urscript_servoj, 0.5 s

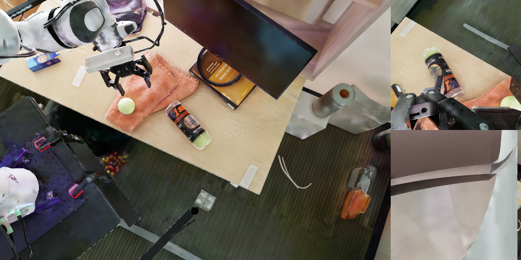R joints 3 18 10 -121 -44 113 -17, 511 -18 300, -11 -63 -77, -85 45 -25, 88. Camera 446 -385 1208, 14 16 -98, 77 -64 0
servoj([0.0573, 0.3209, 0.1796, -2.1200, -0.7682, 1.9763, -0.3018])
rq_move(0)

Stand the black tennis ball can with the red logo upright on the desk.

servoj([0.0233, 0.8018, 0.1252, -1.8303, -1.1088, 2.1132, -0.5937])
